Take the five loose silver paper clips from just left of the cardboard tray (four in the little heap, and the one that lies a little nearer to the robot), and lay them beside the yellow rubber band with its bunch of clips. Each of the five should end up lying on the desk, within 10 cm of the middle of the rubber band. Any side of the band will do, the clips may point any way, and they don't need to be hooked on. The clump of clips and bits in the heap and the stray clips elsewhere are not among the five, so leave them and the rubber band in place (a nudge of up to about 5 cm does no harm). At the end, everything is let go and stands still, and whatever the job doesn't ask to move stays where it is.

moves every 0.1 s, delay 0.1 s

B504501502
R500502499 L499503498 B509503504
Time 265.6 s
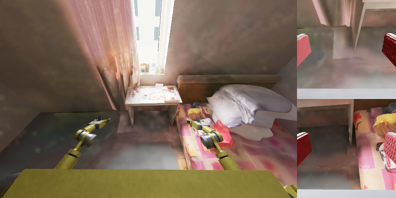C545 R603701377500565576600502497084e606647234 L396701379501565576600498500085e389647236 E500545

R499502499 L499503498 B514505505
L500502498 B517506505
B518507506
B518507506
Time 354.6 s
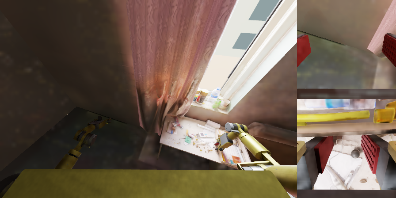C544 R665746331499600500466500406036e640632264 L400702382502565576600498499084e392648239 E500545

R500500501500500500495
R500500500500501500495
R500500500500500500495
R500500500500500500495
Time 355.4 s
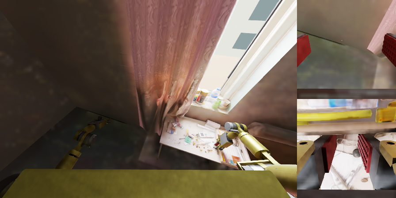C544 R665746331499600500466500406027e640631265 L400702382502565576600498499084e392648239 E500545

hold
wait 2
R500498500
R500495500
R500489500
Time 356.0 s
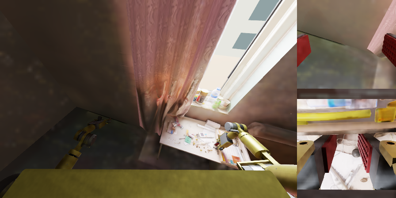C544 R665746331499600500466499406027e640632264 L400702382502565576600498499084e392648239 E500545

R500484500
R501483500
R501483501
R500488501
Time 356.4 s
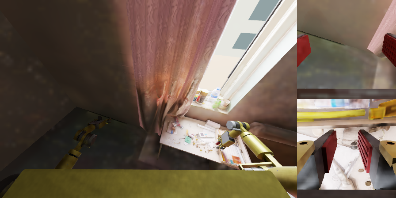C544 R665739331499600500466499406027e641632262 L400702382502565576600498499084e392648239 E500545

R501493500
R501497500
hold
hold
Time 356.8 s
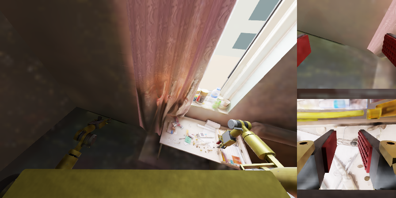C544 R665737331499600500466499406027e642632261 L400702382502565576600498499084e392648239 E500545

hold
R495495501
R491490503
R477491505
R465493507
R452497508
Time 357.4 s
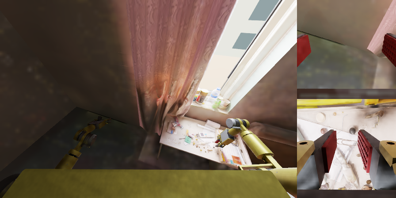C544 R658733333499600500465499406027e639634260 L400702382502565576600498499084e392648239 E500545

R444500509
R439501510
R438501510501500500500
R438500510e462510506
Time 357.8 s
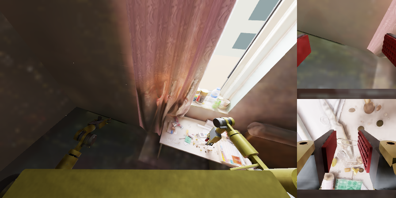C544 R635732337500600500465500406027e628638262 L400702382502565576600498499084e392648239 E500545

R438500510e461508509
R438501509
R438501510500500501500
R440500510
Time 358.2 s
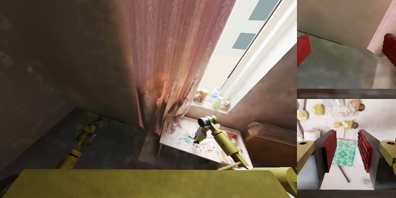C544 R609733341500600500465500406027e613641265 L400702382502565576600498499084e392648239 E500545

R440499510
R446500509
R451501508500501500500
R462509506
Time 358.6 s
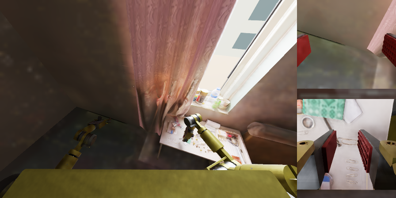C544 R585733345500600500464500407027e601640270 L400702382502565576600498499084e392648239 E500545

R471517504
R485521502e501496508
R495522500e507497507
R501517499
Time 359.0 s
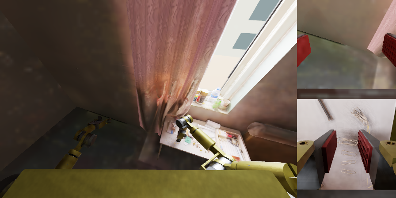C544 R575741347499600500464500407027e596638275 L400702382502565576600498499084e392648239 E500545

R501511500
R500505500500500500514
R500501500500500500509
R499500500500500500506
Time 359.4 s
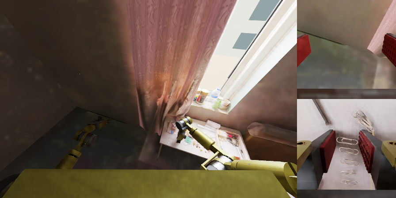C544 R576745346500600500464500407033e597637276 L400702382502565576600498499084e392648239 E500545

hold
Re505500500
Re505500500
hold
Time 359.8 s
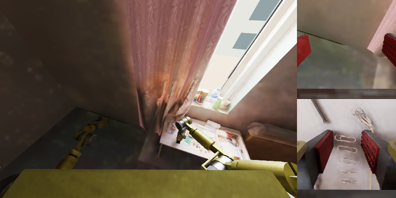C544 R575745346500600500464499407036e597637276 L400702382502565576600498499084e392648239 E500545

hold
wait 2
R500492500
R500484500
R499472500501500500507
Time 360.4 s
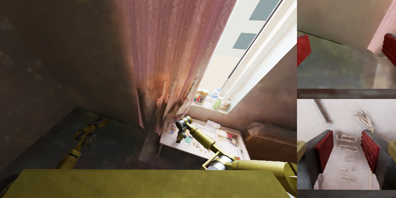C544 R575742347500600500464500407036e598637276 L400702382502565576600498499084e392648239 E500545

R498461500501500500507
R493458502501501501522e507500501
R491459500500502501519e505498505
R492465501500501500529
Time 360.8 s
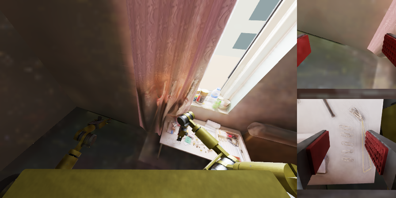C544 R574726346499600500463500407051e599638275 L400702382502565576600498499084e392648239 E500545

R492473502500501500520
R494482501501501500521
R495488501501501500512
R497494500500500500507e506498505
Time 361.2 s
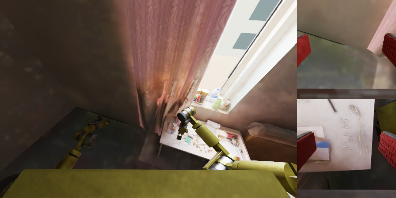C544 R571716346500600500461500408078e598637276 L400702382502565576600498499084e392648239 E500545

R499498500e508498504
hold
hold
hold
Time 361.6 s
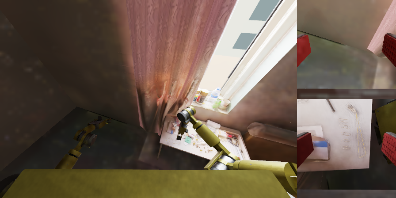C544 R571715346500600500461500408081e600637277 L400702382502565576600498499084e392648239 E500545

hold
hold
hold
hold
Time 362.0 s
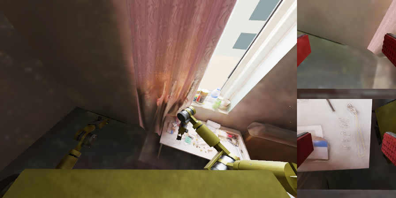C544 R571715346500600500461500408081e600637277 L400702382502565576600498499084e392648239 E500545

hold
hold
hold
hold
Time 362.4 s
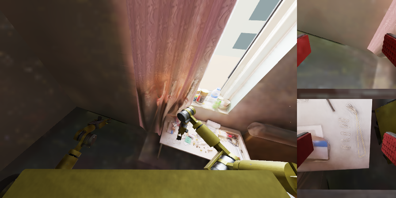C544 R571715346500600500461500408081e600637277 L400702382502565576600498499084e392648239 E500545

hold
hold
hold
hold
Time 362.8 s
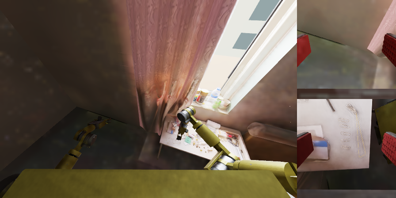C544 R571715346500600500461500408081e600637277 L400702382502565576600498499084e392648239 E500545

done
